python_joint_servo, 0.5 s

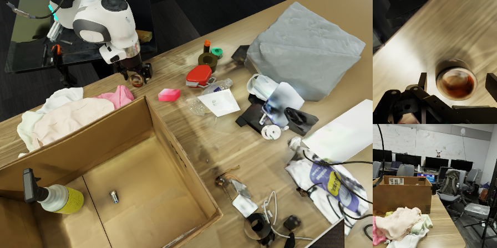R joints 22 28 3 -149 -52 176 98, 312 222 21, 0 -1 -100, 37 93 -1, 75. Camera 931 320 797, -45 8 -89, 17 99 0
arm.servo_j([0.385, 0.493, 0.045, -2.607, -0.914, 3.077, 1.703])
arm.gripper.move(0.075)

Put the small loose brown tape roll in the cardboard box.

arm.servo_j([0.385, 0.492, 0.045, -2.611, -0.914, 3.077, 1.704])
arm.gripper.move(0.034)
